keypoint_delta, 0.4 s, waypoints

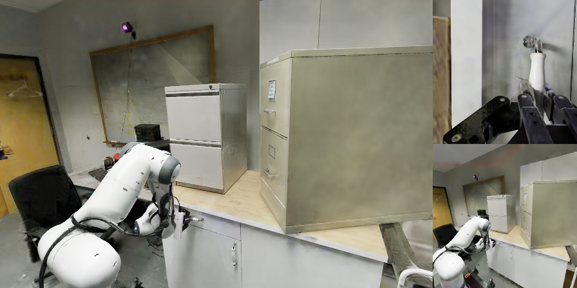R -178 724 1101, 67 32 67, -16 94 -29, 19. Camera 640, -1 24 97, 100 5 0

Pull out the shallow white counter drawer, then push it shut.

R485502470492522499498486509
